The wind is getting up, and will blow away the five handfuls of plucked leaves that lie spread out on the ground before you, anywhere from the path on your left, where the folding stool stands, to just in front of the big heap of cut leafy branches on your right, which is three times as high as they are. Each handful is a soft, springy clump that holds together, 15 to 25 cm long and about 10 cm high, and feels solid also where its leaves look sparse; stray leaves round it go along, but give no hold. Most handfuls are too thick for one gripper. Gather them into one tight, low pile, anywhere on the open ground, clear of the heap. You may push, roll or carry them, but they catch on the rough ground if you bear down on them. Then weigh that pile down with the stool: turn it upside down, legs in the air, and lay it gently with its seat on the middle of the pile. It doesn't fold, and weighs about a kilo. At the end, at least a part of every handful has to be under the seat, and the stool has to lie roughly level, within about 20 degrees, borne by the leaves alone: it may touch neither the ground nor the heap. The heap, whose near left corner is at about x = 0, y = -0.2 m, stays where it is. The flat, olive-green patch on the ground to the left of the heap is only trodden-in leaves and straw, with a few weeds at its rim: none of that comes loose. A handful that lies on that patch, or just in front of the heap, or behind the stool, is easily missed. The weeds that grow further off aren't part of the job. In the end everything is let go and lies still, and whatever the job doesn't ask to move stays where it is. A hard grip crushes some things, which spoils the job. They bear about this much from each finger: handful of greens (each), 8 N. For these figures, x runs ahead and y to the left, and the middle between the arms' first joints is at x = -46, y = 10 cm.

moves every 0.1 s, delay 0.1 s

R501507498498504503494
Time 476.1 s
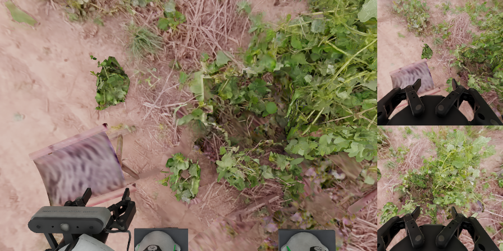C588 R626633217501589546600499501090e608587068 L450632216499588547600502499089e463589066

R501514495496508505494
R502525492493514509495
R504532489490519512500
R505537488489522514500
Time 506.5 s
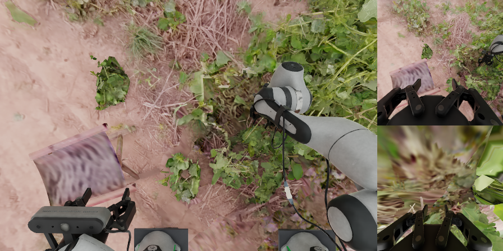C588 R578755256495585448588479457052e601615205 L450632216499588547600502499089e463589066

R500497496
R500500498
R500503500
R500504501
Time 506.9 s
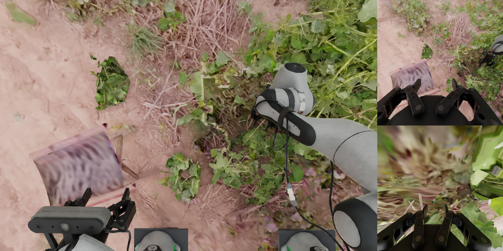C588 R578752255495585448587479456052e602613204 L450632216499588547600502499089e463589066

R500503502
R499503502
R499503502
R499503502
R499503502
R500503502
R499503502
R499502502
R499501503
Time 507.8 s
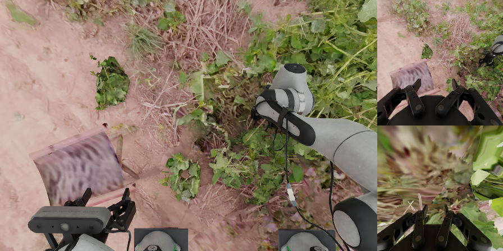C588 R578753255495585448587479456052e602613204 L450632216499588547600502499089e463589066

R500500502
R500500502
hold
hold
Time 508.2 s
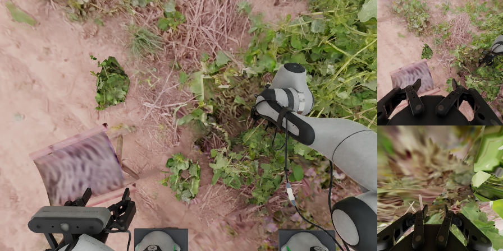C588 R578754255494585448587479456052e602614205 L450632216499588547600502499089e463589066

hold
hold
hold
R503493509500499500518
R506487520500499500518
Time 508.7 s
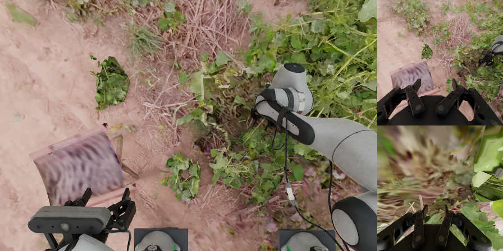C588 R578754256494585448587479456052e602614205 L450632216499588547600502499089e463589066

R505473525502499498517
R505463526505498497505
R504446519509497495500
R503431511512496492500
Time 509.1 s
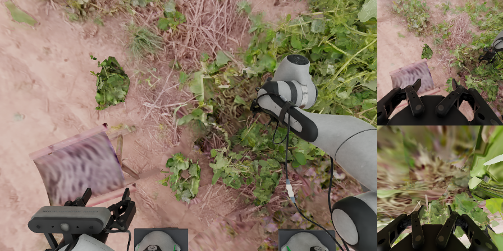C588 R577747263494587451587481455070e602612204 L450632216499588547600502499089e463589066

R508420493511500493500
R515416476510505494500
R526423457508511498500
R527448460506510499500
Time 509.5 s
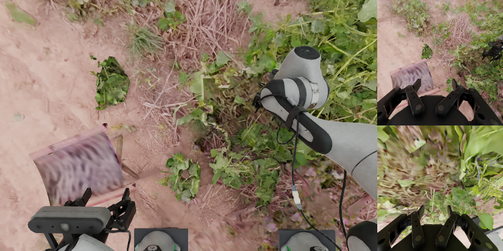C588 R576727265496591459586482452070e601598196 L450632216499588547600502499089e463589066

R529455451504513502500
R529457447504516504500
R530454442504519506500
R532457443504519506500
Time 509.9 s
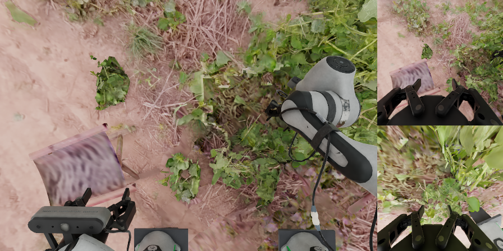C588 R582712254489592462580485442070e606581183 L450632216499588547600502499089e463589066

R533461444505518506500
R531468447505517506500
R523480460505512504500
R522489465505515503500
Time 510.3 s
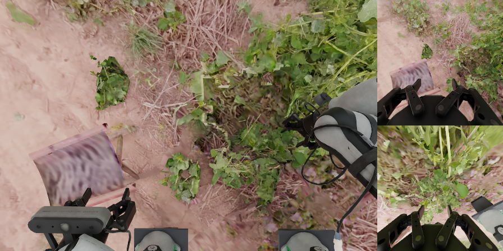C588 R590701241476591466568491427070e611569167 L450632216499588547600502499089e463589066

R521495469505519501500
R523501471504523500500
R525503471504526498500
R524505473504528497500
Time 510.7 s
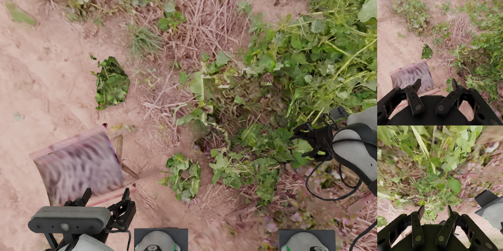C588 R595700234468591473554494416070e613565158 L450632216499588547600502499089e463589066

R523506474504529497500
R523509475503529497500
R524511476503529497500
R525515477503529497500
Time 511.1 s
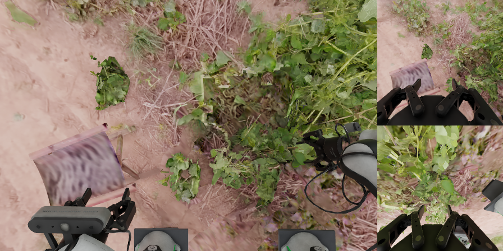C588 R600704229464592484529495404070e614563151 L450632216499588547600502499089e463589066

R526518478503529497500
R526520478503529497500
R526521479503529496500
R526521479502528496500
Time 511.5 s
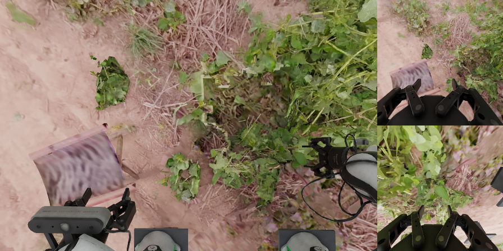C588 R606710225462593496500496400070e615562149 L450632216499588547600502499089e463589066

R525519479502527496500
R521513483501520497500
R520512484501517497500
R518512487501516497500
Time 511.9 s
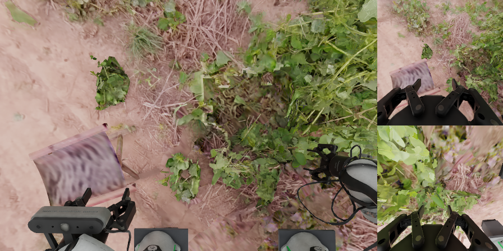C588 R611716222464593506476497403070e615562149 L450632216499588547600502499089e463589066

R518512487501515497500
R517513487501512497500
R514511488501507497500
R513511488501506496500
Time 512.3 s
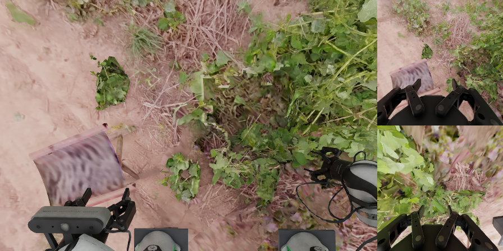C588 R614718220466593513461498408070e615562149 L450632216499588547600502499089e463589066

R513510489500506496500
R513510488500506496500
R512511488500506496500
R511510488500505497500
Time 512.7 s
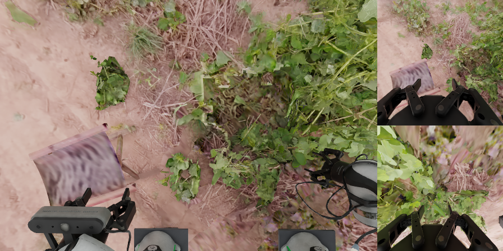C588 R616720220467593515454498411070e615563151 L450632216499588547600502499089e463589066

R509508489500502497500
R507506490500500496500
R507504491500500496500
R507503492501499496500
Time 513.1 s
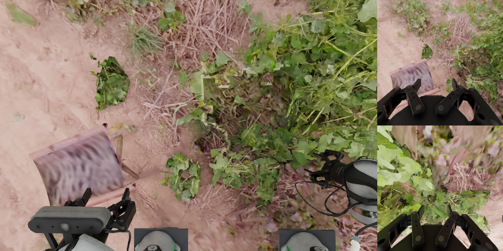C588 R617722219468593516450498413070e615563152 L450632216499588547600502499089e463589066

R506503491500499497500
R504503492
R502502493
R501500496
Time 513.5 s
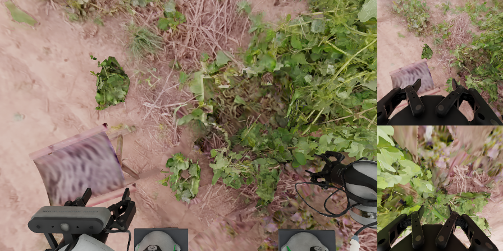C588 R619723217470594516451499413070e615563152 L450632216499588547600502499089e463589066

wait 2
R500498501
R500498501
R500498501
R500498501
R500498501
R500498501
R500498501
R500498501
R500511505505497500500
R500524509510494501500
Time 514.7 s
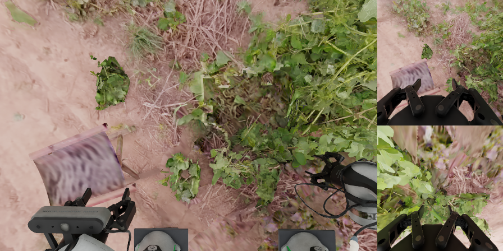C588 R619723217470594516451500413070e615563153 L450632216499588547600502499089e463589066

R501539513514491502500
R504553515514489501500
R504554515510490502500
R505553515509491502500
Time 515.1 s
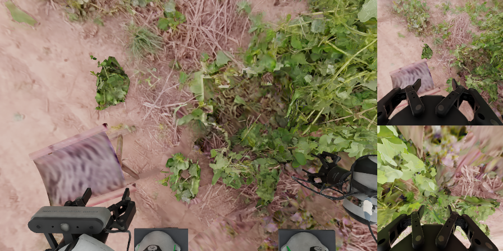C588 R618728219468590528459514410070e616566160 L450632216499588547600502499089e463589066

R505549514508492502500
R504545513506495502500
R505543511504498501500
R504537508
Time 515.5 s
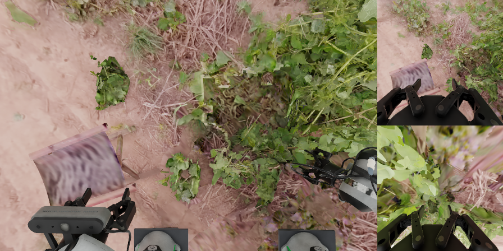C588 R618740221464587533467521408070e619574174 L450632216499588547600502499089e463589066

R504532506
R501526505
R499520505
R492515507
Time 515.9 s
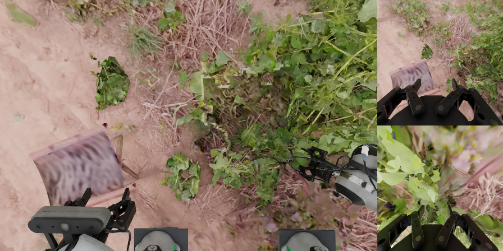C588 R618747223463587533467522408070e620579181 L450632216499588547600502499089e463589066

R485512508
R478510509
R473510510
R472511509
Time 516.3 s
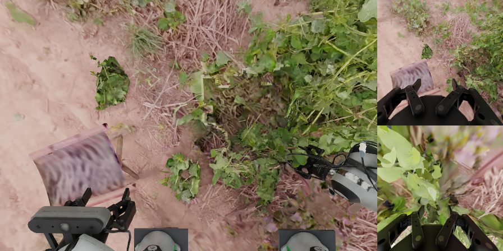C588 R614747225463586535466523409070e619580182 L450632216499588547600502499089e463589066

R473511509
R473512508
R473512509
R472512510
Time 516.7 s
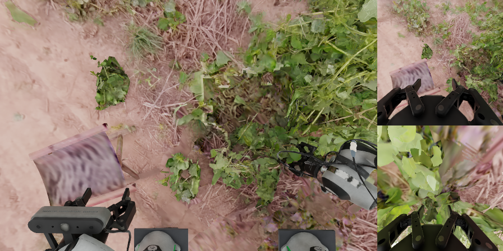C588 R606747228463586535467523409070e615580183 L450632216499588547600502499089e463589066

R470512511
R470512512
R467511514
R477512509
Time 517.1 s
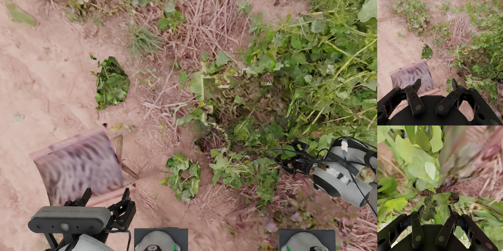C588 R598746231463586535467523408070e612580183 L450632216499588547600502499089e463589066

R481512507497501500500
R485512506497502500500
R484512506497502500500
R486512505497502500500
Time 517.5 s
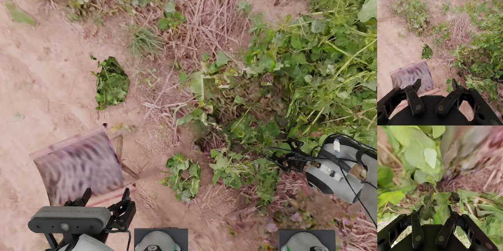C588 R593746232463586535468523408070e609581183 L450632216499588547600502499089e463589066

R484512505497502500500
R483512506498502501500
R481512507
R479512508
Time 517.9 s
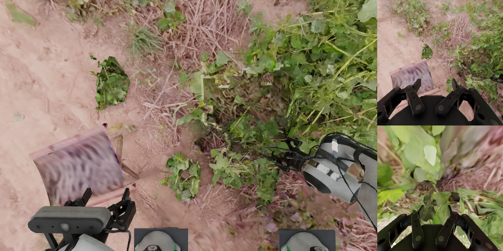C588 R592746233464587534468523408070e608581183 L450632216499588547600502499089e463589066

R479512508
R483513507
R488513505497502500500
R494513502497502500500
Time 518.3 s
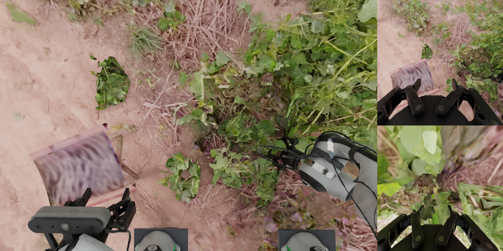C588 R588746235462586535468523408070e607581184 L450632216499588547600502499089e463589066

R497513501497502500500
R497512500497502500500
R497512500497502500500
R498511500
